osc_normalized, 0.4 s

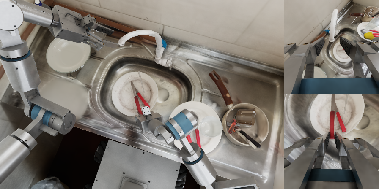R 455 68 3, 26 29 -92, 55 -83 -11, 17. L 640 234 271, 37 -52 -77, -81 -59 1, 48. Camera 307 18 912, 25 8 -96, 30 -96 0

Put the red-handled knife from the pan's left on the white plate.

[0.061, 0.003, -0.095, -0.070, 0.131, 0.295, 1.00, 0.000, 0.000, 0.000, 0.000, 0.000, 0.000, -0.07]
